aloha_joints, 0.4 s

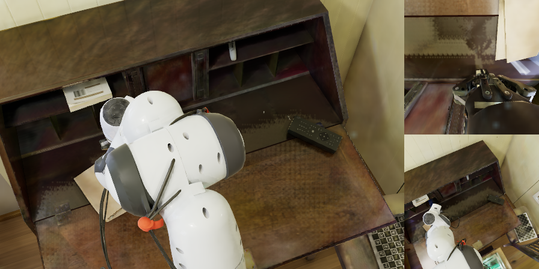R joints 4 23 1 -130 -22 175 25, 618 76 55, 38 1 -93, -2 100 1, 8. Camera -158 84 1198, 53 -17 -83, -32 -95 -1
[0.067, 0.395, 0.011, -2.271, -0.382, 3.058, 0.445, 0.09]

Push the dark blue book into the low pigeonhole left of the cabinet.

[0.066, 0.486, 0.007, -2.140, -0.381, 3.060, 0.440, 0.09]
